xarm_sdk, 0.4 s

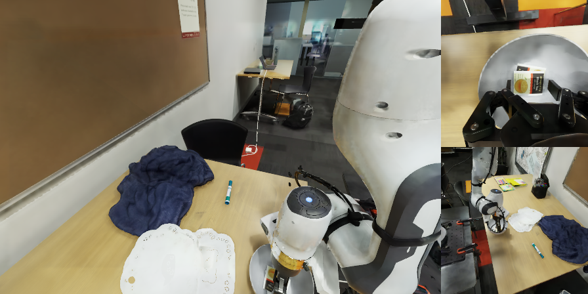R 392 103 30, -1 -1 -100, 10 100 -1, 74. Camera 473 353 633, 27 -78 -56, -95 -32 -2
arm.set_servo_cartesian([391.6, 103.5, 29.7, -179.5, -0.4, 174.4])
arm.set_gripper_position(717)

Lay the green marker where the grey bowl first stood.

arm.set_servo_cartesian([414.7, 72.9, 116.4, -179.7, -0.3, 155.6])
arm.set_gripper_position(532)
